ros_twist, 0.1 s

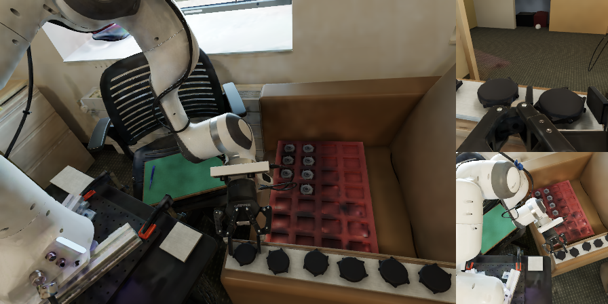R 202 -350 -34, -84 -51 -19, -51 86 0, 60. Camera 21 -546 545, 52 48 -71, 52 -83 -19

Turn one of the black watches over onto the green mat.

twist: {linear: {x: -0.002, y: -0.001, z: -0.006}, angular: {x: 0.00, y: -0.03, z: 0.01}}
gripper: {position: 0.020}
